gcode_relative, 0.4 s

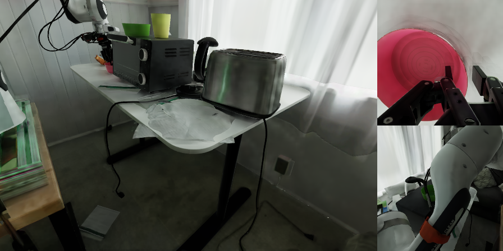R 482 505 29, 4 -18 -98, -15 97 -18, 32. Camera 114 -646 258, 57 66 -48, 77 -64 3

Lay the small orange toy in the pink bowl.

G91 G1 X-0.3 Y5.0 Z22.9 A0.0 B0.0 C-0.2 S33.0
